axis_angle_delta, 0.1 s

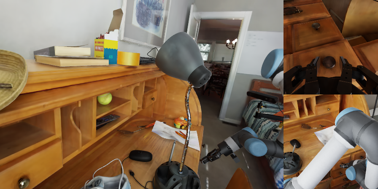R 390 -402 77, 66 24 -71, 0 95 32, 42. Camera 459 477 645, 38 -89 -26, -91 -41 10

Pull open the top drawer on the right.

position: 0.2 0.0 -0.1; rotation: -0.16 -0.86 -0.48 0.1
